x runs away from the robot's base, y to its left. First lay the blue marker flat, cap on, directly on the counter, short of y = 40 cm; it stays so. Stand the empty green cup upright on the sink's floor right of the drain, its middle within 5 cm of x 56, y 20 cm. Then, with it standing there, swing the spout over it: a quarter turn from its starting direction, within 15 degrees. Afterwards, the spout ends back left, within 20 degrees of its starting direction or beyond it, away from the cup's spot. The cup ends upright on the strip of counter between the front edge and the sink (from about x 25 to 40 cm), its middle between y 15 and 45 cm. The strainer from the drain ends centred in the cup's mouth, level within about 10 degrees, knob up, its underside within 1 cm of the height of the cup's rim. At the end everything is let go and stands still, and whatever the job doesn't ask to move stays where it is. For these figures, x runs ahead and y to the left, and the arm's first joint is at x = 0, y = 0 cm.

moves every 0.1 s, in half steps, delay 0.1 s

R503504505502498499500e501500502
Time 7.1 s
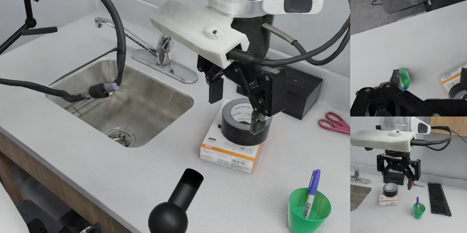C541 R520600361502600494443506582082e415530305

R512514518507492500500e507496507
R524528537512484500500e516492518
R539540549518478498500e526488529
R550548556521476496500e529488534
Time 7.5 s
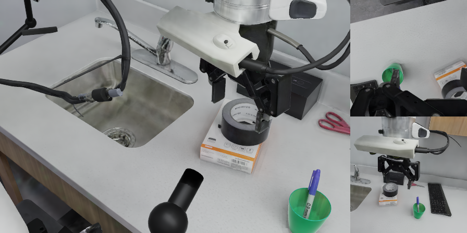C541 R524604366503600500436502577082e417529307

R557554556525474491500e533488536
R564558551525474487500e537488538
R569560544522476483500e542490539
R573560529520480483500e547492539
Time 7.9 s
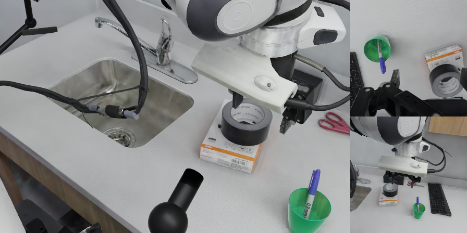C541 R537616378510598519421495562082e425526315

R576560515518484479500e550494537
R574560497514488477500e546496535
R567554485508490476500e542498528
R557548478503492479500e540500524
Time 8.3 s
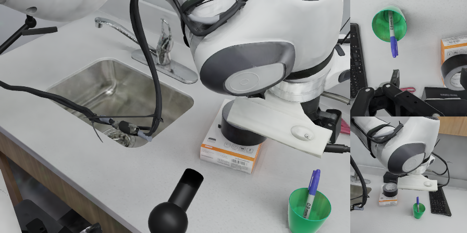C541 R551627378520593529416502554082e433525321

R546540475500496481500e534502519
R533530477499498487500e523502514
R517516486499500491500e513502509
R507504496e504500502
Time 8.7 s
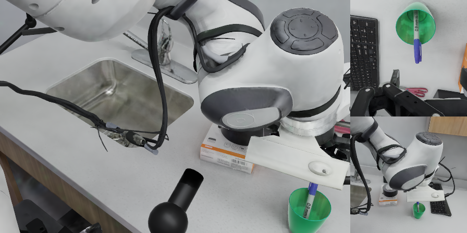C541 R560635373530590530415512551082e440525325

hold
hold
hold
hold
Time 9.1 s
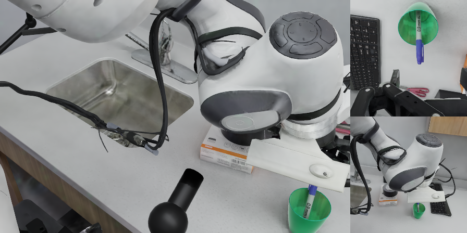C541 R560635373531590530415512552082e441526325

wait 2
R509524503500500500477
R518548505500500500477
R526566507500500500460
R529560508500500500466
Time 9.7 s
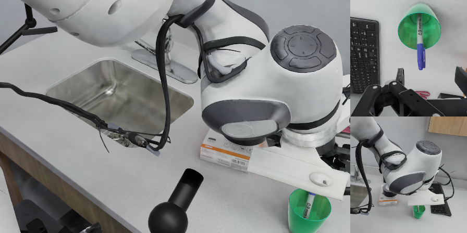C541 R562642373531590530415512552066e445526328

R523546514500500500474
R519540514500500500483
R514532515502500499492
R511522510
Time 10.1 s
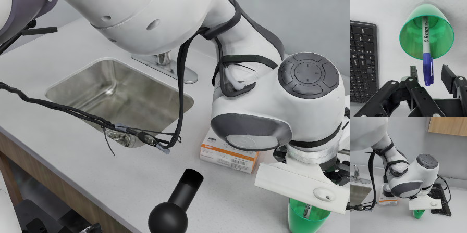C541 R566652376531590529415512552036e455529334

R508512505500500500464
R505506504500500500464
R504502502500500500467
R504500502500500500475
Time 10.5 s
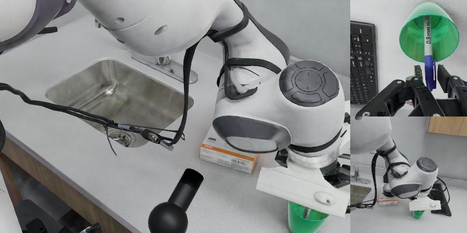C541 R566654376531590530415512552021e457530335

R502500503500500500484
R501502502500500500487
R502486503500500500487
R503466505500500500487
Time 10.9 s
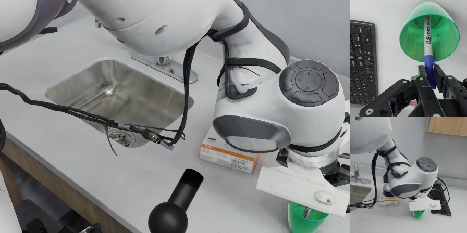C541 R567654376531590530415512552014e456529335

R504434509
R500418512
R502412511
R502418511
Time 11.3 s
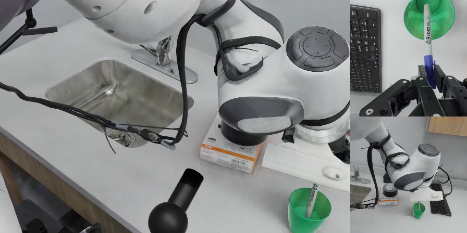C541 R568638379532590530415513552013e450527331

R502454503
R498488501
R499510498
hold
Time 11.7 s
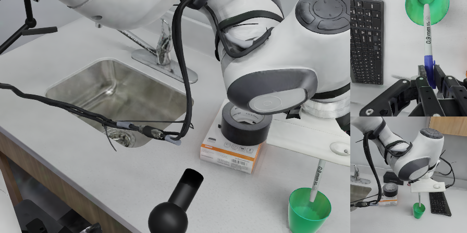C541 R568632380531590530415512552013e446526328

hold
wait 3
R475506502490506511490
R452512503482512521490
R440516503476514525490
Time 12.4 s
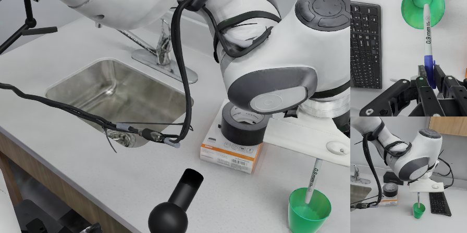C541 R565634380527593526416510553013e446526329

R446518501477512524490
R447530499477512524490
R444536502476514522490
R466524503484508513490
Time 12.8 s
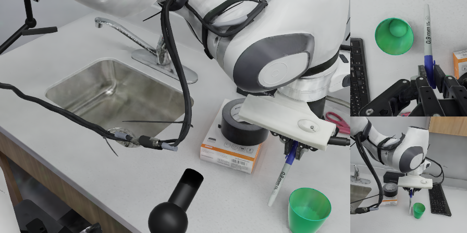C541 R552639380511599508420504560013e446526330

R469526503487508513490
R460536500483512518490
R466534503485508514490
R470530510487506513490
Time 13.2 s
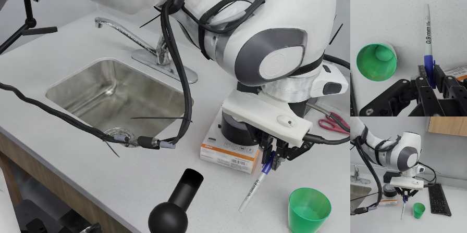C541 R543646382498600495424502565013e449527333

R458536498483510518490
R468532502485508514490
R478536510485508514490
R468540499481512519490
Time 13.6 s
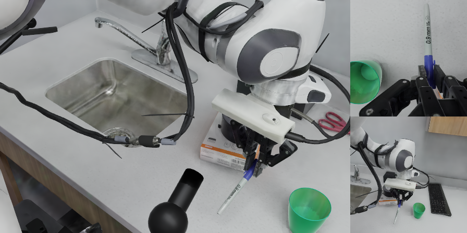C541 R536652382488598487428500569013e454529337

R465556501476512525490
R475560509477512524490
R482550502479512523490
R487542501483510518490
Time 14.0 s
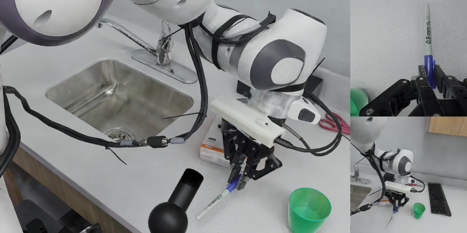C541 R529663382470592474434499575013e464534344

R488534503485508514490
R493528504493504507490
R503524501
R503520498
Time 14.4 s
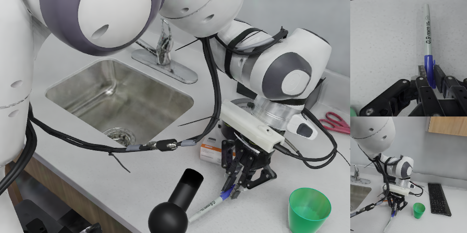C541 R526670382460586469438500578013e472540349

R502518499
R503514501
R503512501
R503514501
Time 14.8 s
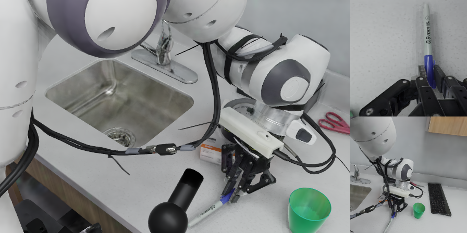C541 R526673382460587469438499578013e474541350

R502518499
R502516499
R502510499
R503504501499500498519
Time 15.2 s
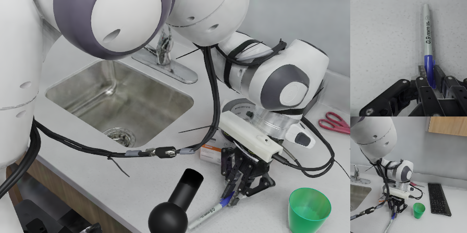C541 R526675382460586469438499578013e474542350

R502502499499500498519
R502502499499500498519
R502502499499500498511
hold
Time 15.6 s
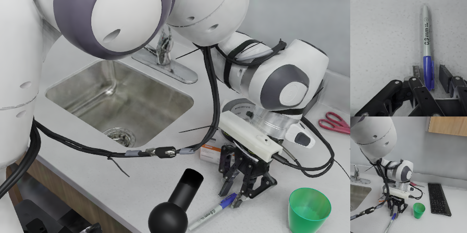C541 R527675382461587469438500578033e474542350

hold
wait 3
R500498500
R505466497502504499507
R509434492501508497507
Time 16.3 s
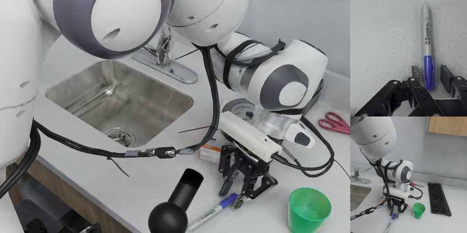C541 R527675382461587469438500579034e474541350

R510436489504520495506
R508466490506532491500
R511498488507536488500
R515494486507532488500
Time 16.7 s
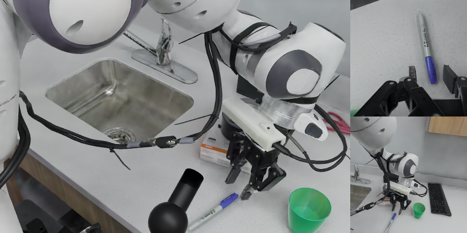C541 R530665379462590480456502590040e468536345

R514484489507532488500
R514486489507534488500
R516490485507534488500
R517488486507534488500
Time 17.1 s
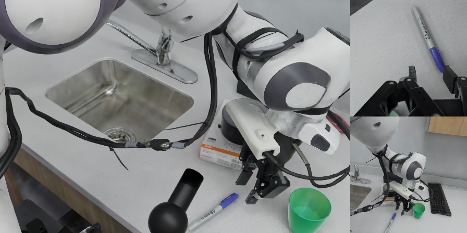C541 R533663377466594491476501597040e465533340

R527482475507534488500
R536476467507532488500
R543474463507532488500
R542474466505534490500
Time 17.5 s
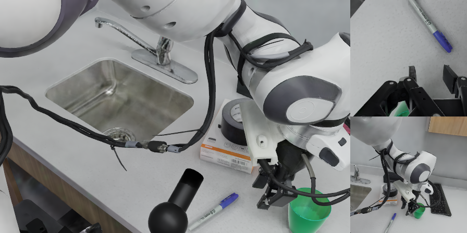C541 R540659371474596503501497600040e461531336

R540476467505534490506
R541476464507534488506
R522486479505518492500
R519488481503516493500
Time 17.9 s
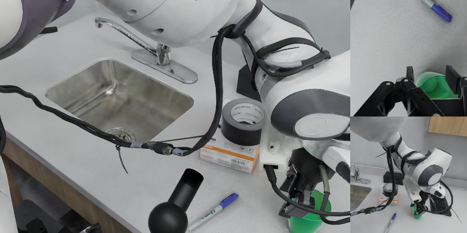C541 R550653363484598512525492596047e458530332

R523488488503520493500
R528484477505520492500
R512490485503510498500
R510492493502508496500
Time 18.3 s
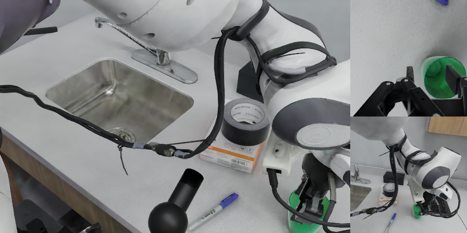C541 R554651359490598515536489593047e457529330

R513492494502510496500
R514492489502512496500
R508492490503510498500
R508494495502508496500
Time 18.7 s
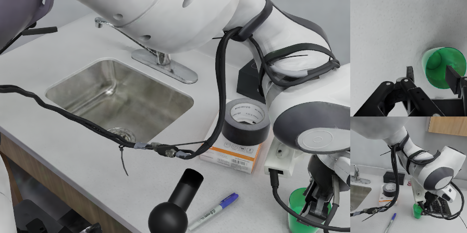C541 R556650358493598517542488590047e456529330

R509494492501506497500
R509494492501508497500
R507494493502506499500
R503496498
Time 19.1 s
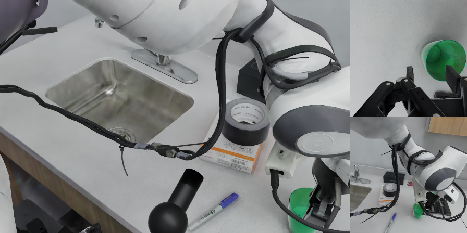C541 R559649356496598518547486587047e456529329

hold
hold
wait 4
R499514503500500500492
R495528508500500500492
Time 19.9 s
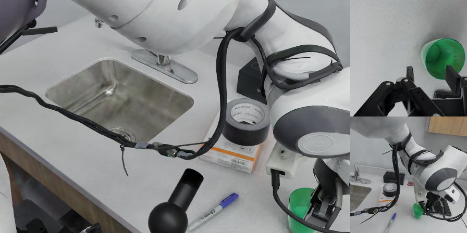C541 R558649356496598519547485587046e456529329

R494540509500500500484
R497540509499500498490
R498540508499500498492
R499544510
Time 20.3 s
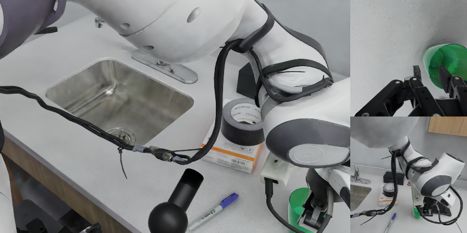C541 R557656358496598518547486587028e459530331

R500540507
R503528505
R502512503502500499472
R501506502502500499472
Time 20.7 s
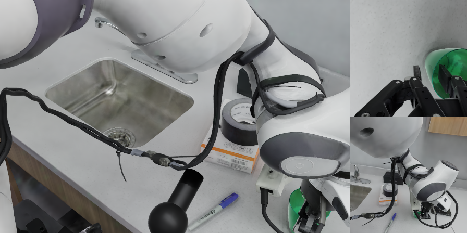C541 R557662359496598518547486587027e462531332

R500504500500500500475
R502504499499500498483
R502502499499500498492
hold
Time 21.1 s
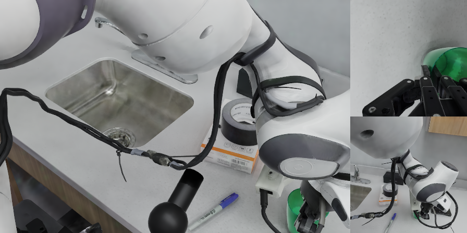C541 R557663359496598519547485587004e462531332

R500488500
R500474500
R500450500
R497438499
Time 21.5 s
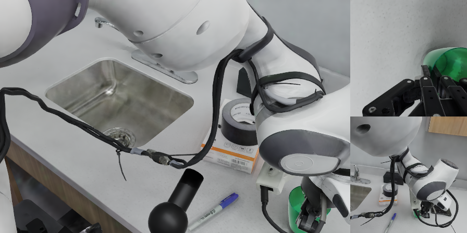C541 R557658359497598519547485587004e460530332

R499460498
R497490499
R501508497
hold
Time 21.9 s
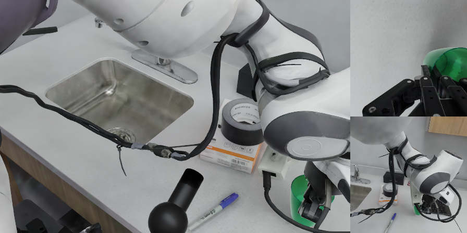C541 R557653359496598519547485587004e457529330

hold
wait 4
R477470527501498502496
R453440556499496503496
R438420573499496503496
